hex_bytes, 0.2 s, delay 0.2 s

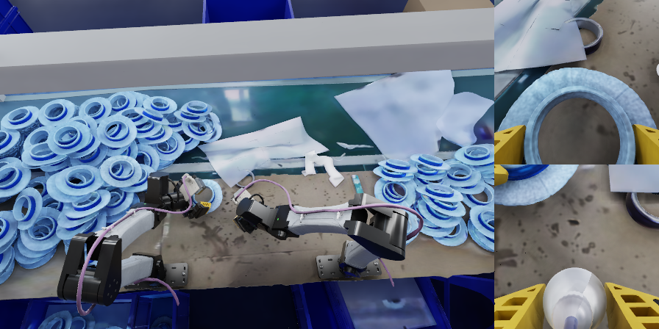R -34 896 297, -47 78 42, 71 5 70, 42. L -181 886 361, 67 61 43, 55 -1 -84, 78. Camera 956, -2 88 48, 100 2 0

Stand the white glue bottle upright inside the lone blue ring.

8008008007F47F680715E800800800800800800473
